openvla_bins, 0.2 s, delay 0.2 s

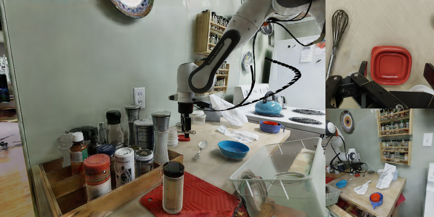R 113 132 798, 1 98 18, 4 18 -98, 86. Camera 307, 1 -98 -19

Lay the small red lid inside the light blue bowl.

128 130 129 128 128 128 247
